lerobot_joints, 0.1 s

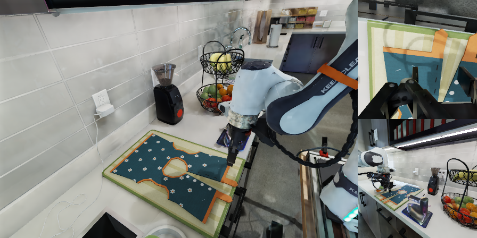R joints 7 -16 2 -163 -2 152 6, 374 62 126, 9 -1 -100, -7 100 -1, 57. Camera 301 537 603, 43 -72 -54, -88 -47 -7
{"j1.pos": 7.4, "j2.pos": -16.4, "j3.pos": 2.4, "j4.pos": -163.4, "j5.pos": -1.9, "j6.pos": 152.3, "j7.pos": 6.4, "grip.pos": 65}

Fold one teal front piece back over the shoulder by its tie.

{"j1.pos": 7.9, "j2.pos": -16.7, "j3.pos": 5.4, "j4.pos": -164.6, "j5.pos": -0.2, "j6.pos": 153.9, "j7.pos": 15.4, "grip.pos": 64}
